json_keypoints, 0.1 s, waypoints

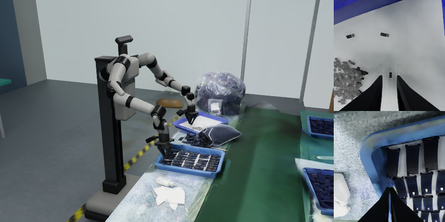R 435 -424 73, 12 -12 -99, 20 98 -9, 2. L 408 176 34, -1 0 -100, -72 69 1, 18. Camera 906 -1720 836, -32 88 -34, 94 34 0
{"right": {"points": [420.6, -410.5, 190.9, 432.6, -435.2, 73.5, 436.9, -413.7, 71.5]}, "left": {"points": [408.7, 175.6, 153.6, 394.3, 188.9, 33.7, 421.6, 162.8, 33.5]}}

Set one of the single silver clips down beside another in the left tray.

{"right": {"points": [422.6, -407.4, 165.5, 436.4, -431.8, 48.4, 440.7, -411.7, 46.5]}, "left": {"points": [409.0, 175.0, 153.7, 394.1, 188.9, 33.9, 422.0, 162.2, 33.6]}}
